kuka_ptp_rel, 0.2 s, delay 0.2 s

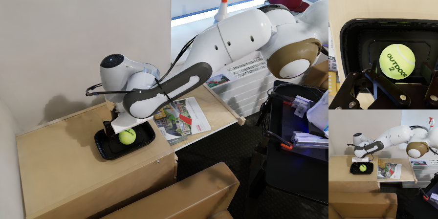R joints 30 70 -12 -53 13 122 57, 718 316 38, 1 -1 -100, 64 77 0, 84. Camera 376 780 762, 25 -64 -72, -93 -36 0

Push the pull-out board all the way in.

PTP_REL {A1 -0.92, A2 -5.65, A3 0.43, A4 -11.23, A5 0.48, A6 5.77, A7 -2.68}
GRIP(72.0)
